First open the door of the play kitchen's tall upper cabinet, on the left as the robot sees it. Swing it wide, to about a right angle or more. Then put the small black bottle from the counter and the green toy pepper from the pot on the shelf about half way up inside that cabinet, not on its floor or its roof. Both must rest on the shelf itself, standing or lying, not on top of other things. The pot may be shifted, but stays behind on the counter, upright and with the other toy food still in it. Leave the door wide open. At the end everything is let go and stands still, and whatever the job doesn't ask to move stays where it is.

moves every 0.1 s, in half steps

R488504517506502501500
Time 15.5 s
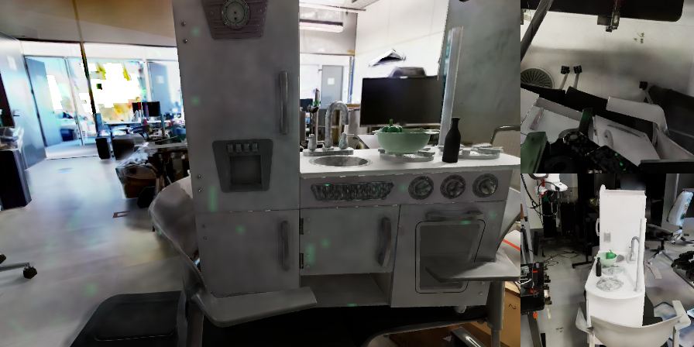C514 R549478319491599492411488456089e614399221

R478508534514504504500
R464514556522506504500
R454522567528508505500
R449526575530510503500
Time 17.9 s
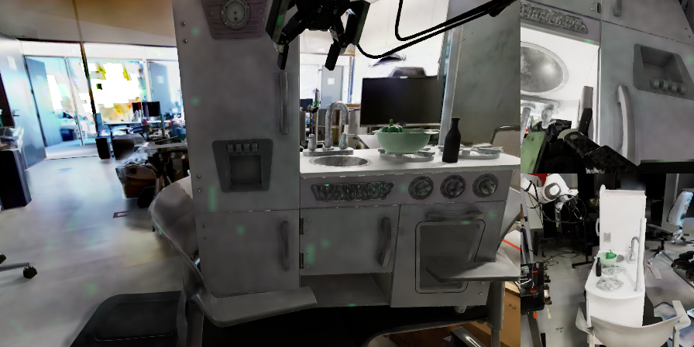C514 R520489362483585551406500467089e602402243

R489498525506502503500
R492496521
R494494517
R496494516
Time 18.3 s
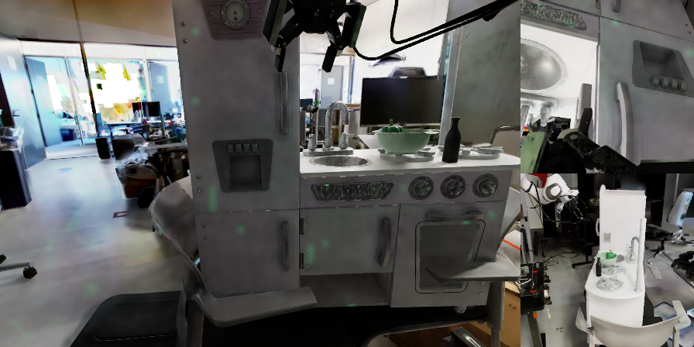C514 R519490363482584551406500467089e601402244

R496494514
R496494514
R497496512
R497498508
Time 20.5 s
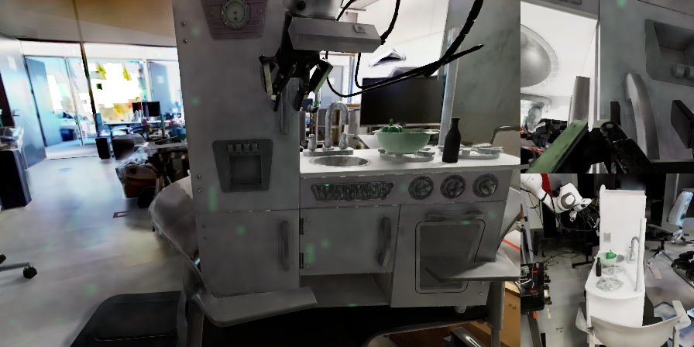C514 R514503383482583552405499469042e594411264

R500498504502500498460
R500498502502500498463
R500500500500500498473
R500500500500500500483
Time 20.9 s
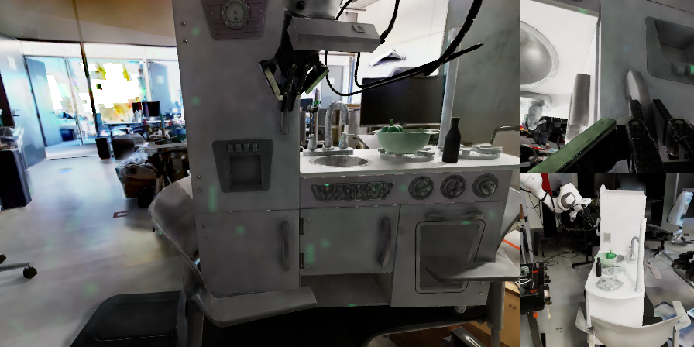C514 R514503383483583553405500469015e593411264

R500500500500500500485
R500500500500500500485
R500500500500500500485
hold
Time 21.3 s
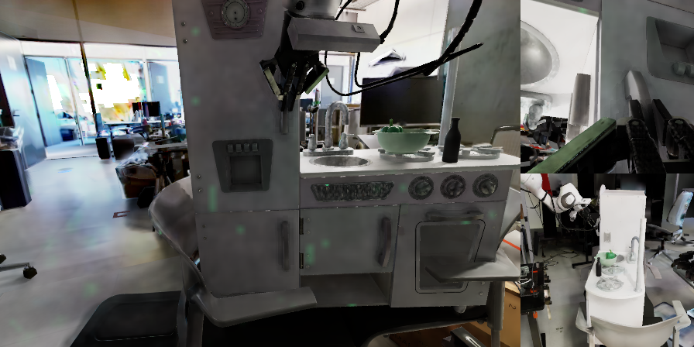C514 R514503383483583553405500469015e593411264

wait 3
R494500477500504500490
R489500454500506500490
R480500425500510500490
R469500400498512500490
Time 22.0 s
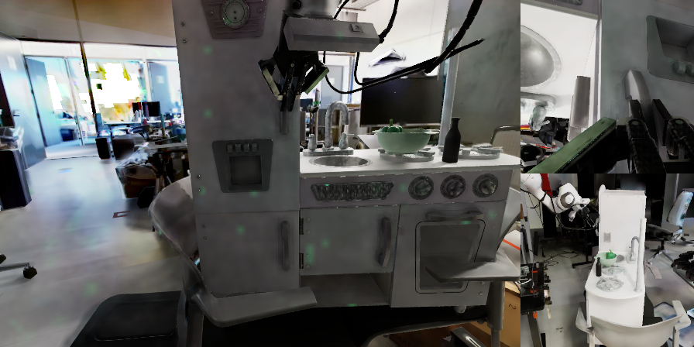C514 R514503381485582555404500473015e592411262

R461500381498512500490
R448500373498510500490
R438500372498508502490
R433500378498506502490
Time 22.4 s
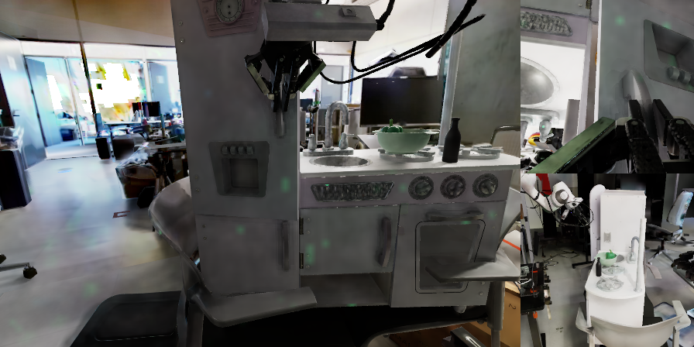C514 R509503367490583555402501481017e591408256

R426500387500506502490
R421500397500508502490
R429500414500506502490
R448500442
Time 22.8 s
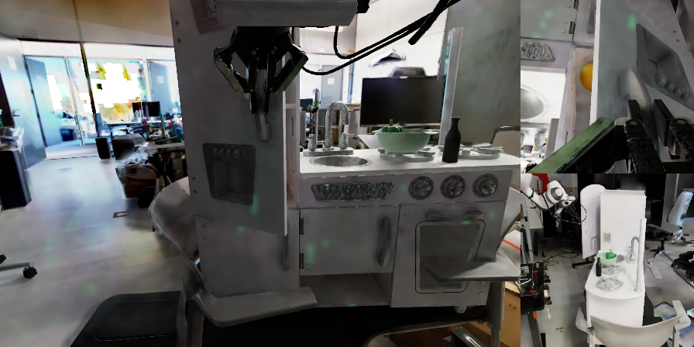C514 R499503354493583555401500486018e590407251

R471500469
R489500487502500500516
R497500494502500500516
R497500494502500500516
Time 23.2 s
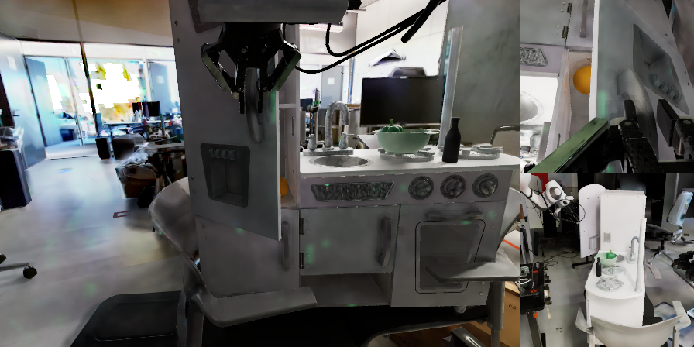C514 R497503351492583555401500486029e589407250

R498500496500500500509
hold
R506502501
R506502503
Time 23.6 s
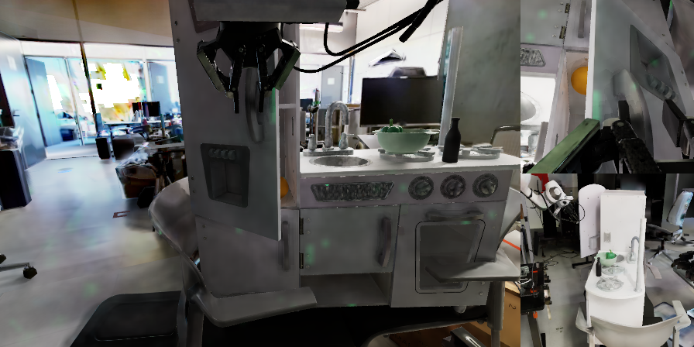C514 R496503351492583555401500486034e589407250

R506502501
hold
hold
hold
R511498473500498498500
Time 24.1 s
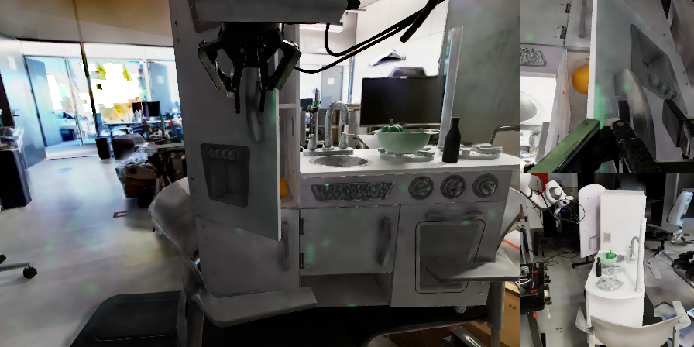C514 R497503351492583555401500486034e589406250

R518494448500496498500
R544488434500490500500
R569478427500484500500
R582472435502480502500
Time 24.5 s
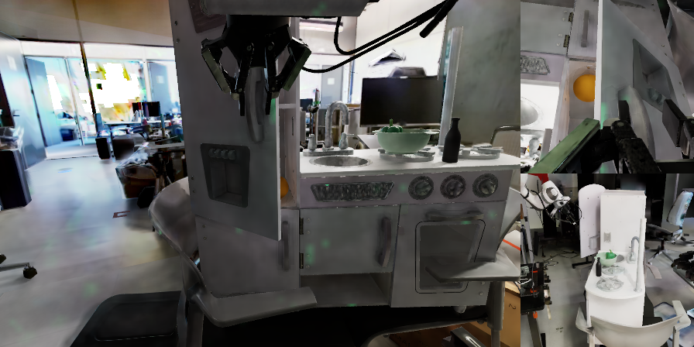C514 R500503344490583554402501482034e593404246

R597472463502474502500
R604476491502470502500
R604480510500470502500
R593484533500472502500
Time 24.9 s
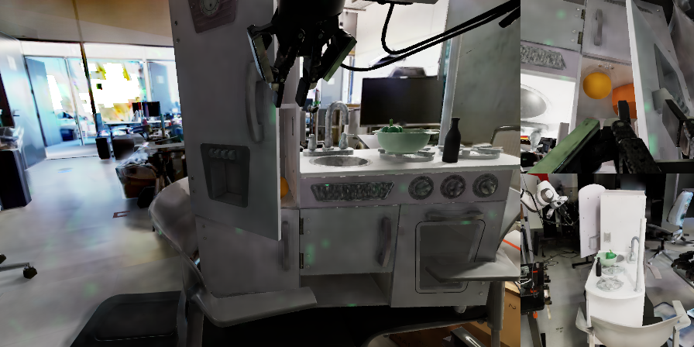C514 R513501344484583553405501469034e601401240

R579484547502472504500
R564484555502474504500
R551486566502474504500
R538486577504472502500
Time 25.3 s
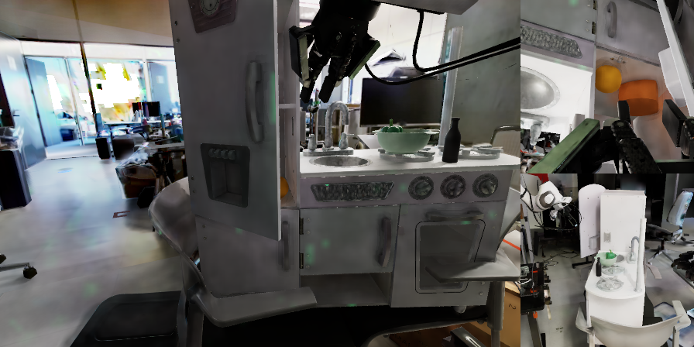C514 R524500353477583550409500458034e603401240

R524488573504474502500
R490492575504478502500
R457494578504482502500
R433494579506484503500
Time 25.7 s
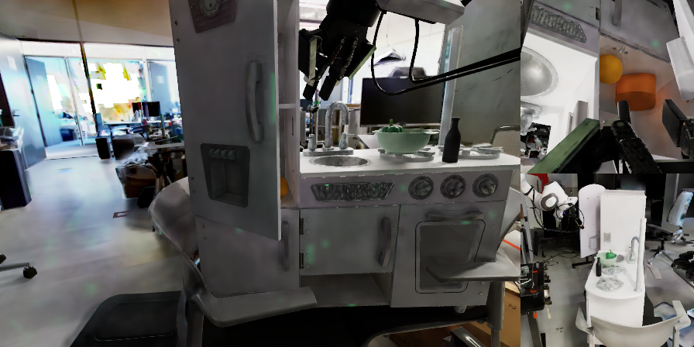C514 R524499362472583548413500450034e601402244

R422496564504488502500
R418498545504490502500
R425498520502494502500
R434496501
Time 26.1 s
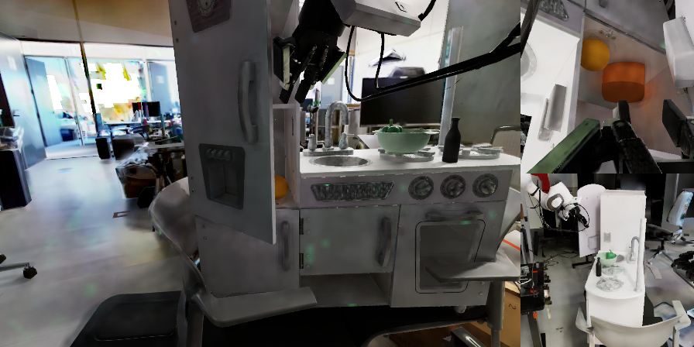C514 R514500366469582548416500446034e596405250

R441492485
R452492477
R461492471
R465492470500500500500
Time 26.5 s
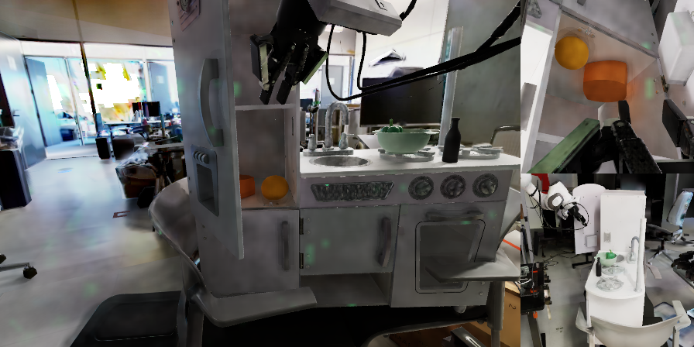C514 R506500362468582547417500445034e594405250

R466492466
R468492462500498498500
R468490460
R468490458500498498500
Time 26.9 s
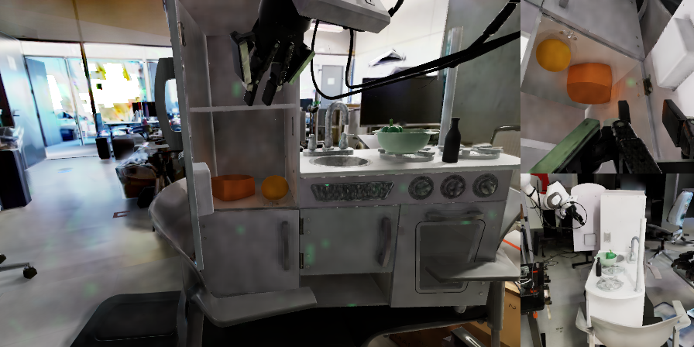C514 R499500355467582547418500443034e593405249

R468488458502498500500
R466486460502496500500
R466486460500494500500
R464486462500494500500
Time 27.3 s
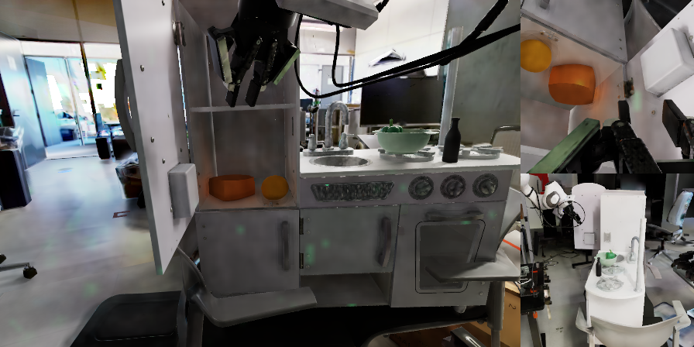C514 R493500349466582546420500440034e591405248

R462486464500494500500
R458486465500492500500
R453486469500492500500
R449488472500492500500
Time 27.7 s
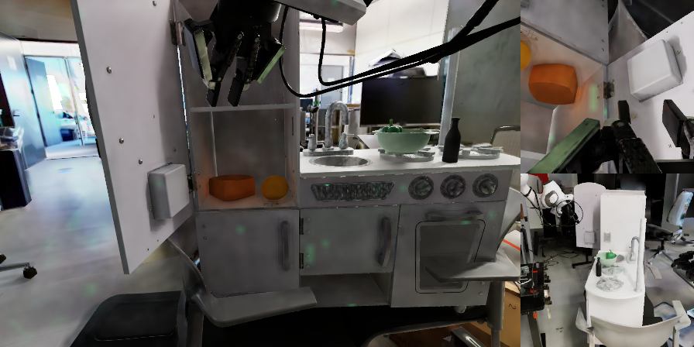C514 R486500343463582544423500436034e590405247

R444488478500492500500
R440492481500492498500
R437494487500492498500
R435496489500492500500
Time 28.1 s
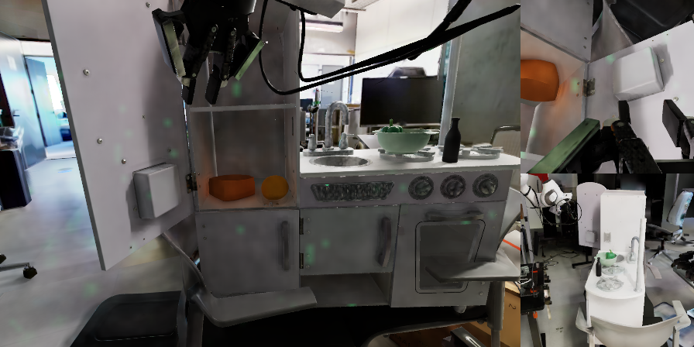C514 R478499338462582542426500433034e588406247

R432496492500492500500
R432498496500494500500
R432496498500494498500
R430496498500494498500
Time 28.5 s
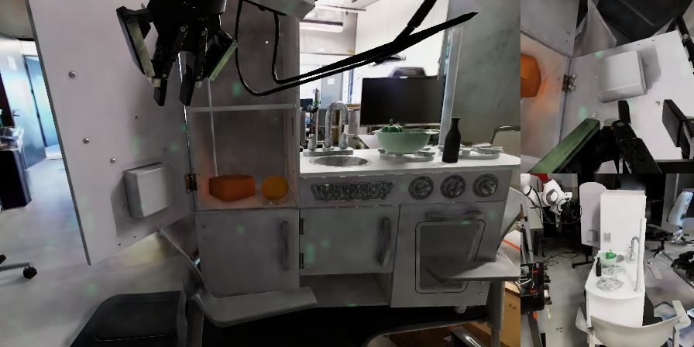C514 R470499336460582540429500430034e584408249

R472490519504500500500
R516484538506508505500
R539482547508512505500
R560476555509516507500
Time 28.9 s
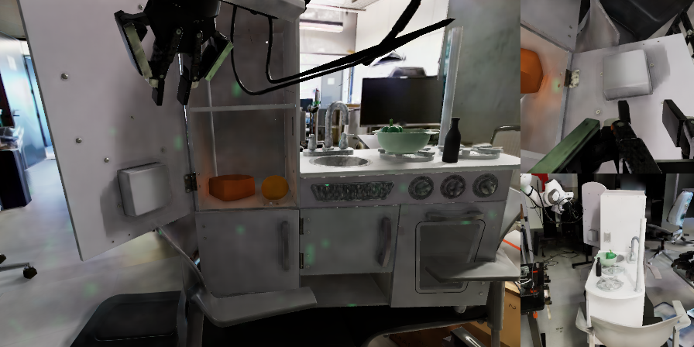C514 R470499341461581543427501432034e583409250

R571472552509518507500
R579470545509518509500
R584464542509516509526
R586460538509516509526
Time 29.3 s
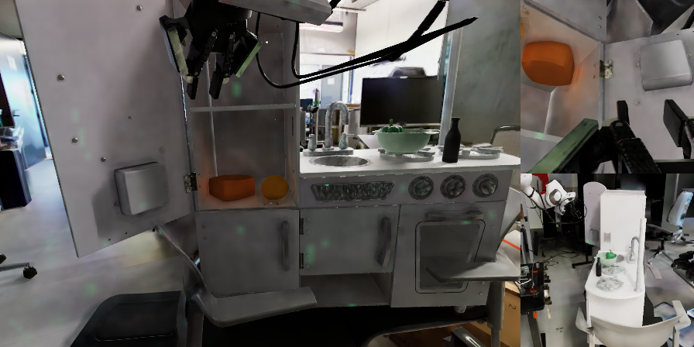C514 R480496350463578550421502439041e586407250

R585460534509516509524
R581452531507514509514
R577446529505510509500
R579428531503506506500
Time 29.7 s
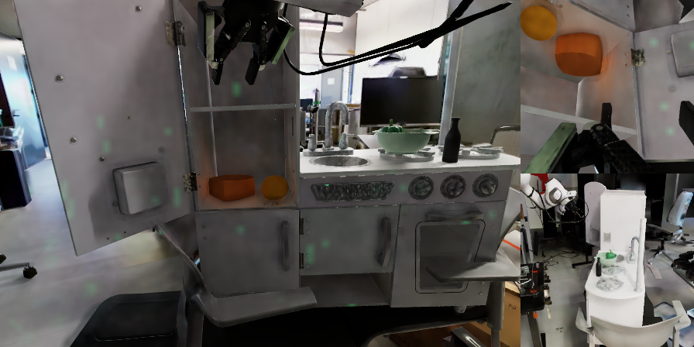C514 R491491357465576555416501445060e591405248

R583412533503502506500
R564428521
R542454505
R521480488
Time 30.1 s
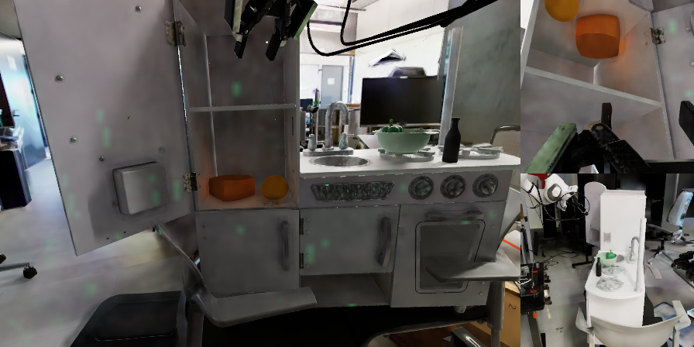C514 R499482363464574557415500447060e596403246

R510494483
R508496485
R510494487
R511492491
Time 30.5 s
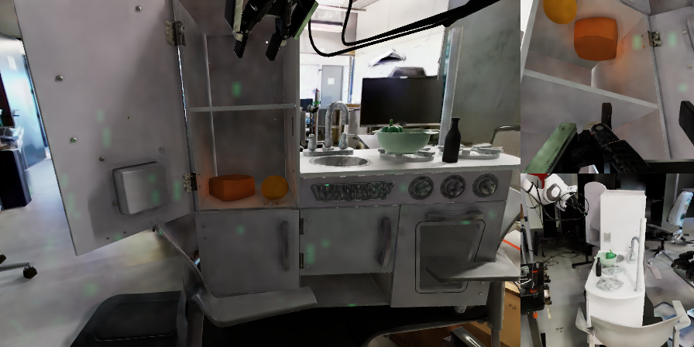C514 R499482361464574556416500446060e596403245

R509492493
R507496495
hold
hold
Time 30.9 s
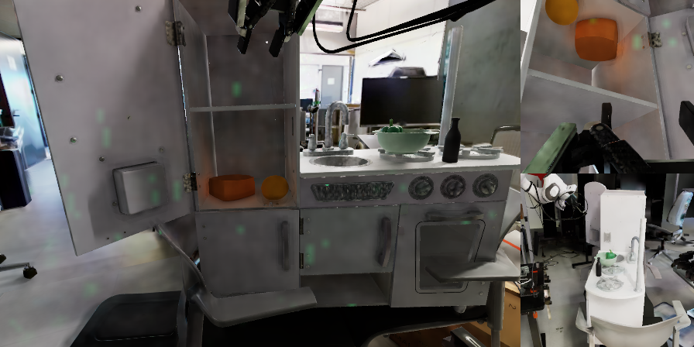C514 R501481360463574556416500445060e598402244

hold
R498500504
R496500504
R496500504
R496500504
R496500504
R496500504
R496500504
R519502512500504500492
R542504523500506500492
